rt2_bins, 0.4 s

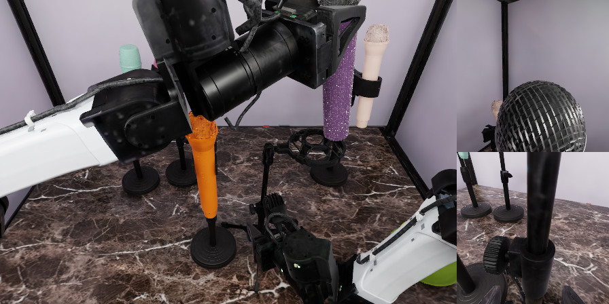R 240 -81 105, 89 40 -22, 41 -91 2, 55. L 196 -139 545, 56 -80 22, -82 -57 4, 40. Camera -171 -21 648, 77 2 -64, 2 -100 -1

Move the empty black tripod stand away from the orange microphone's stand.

0 128 128 128 128 128 128 104 127 129 129 127 127 128 255
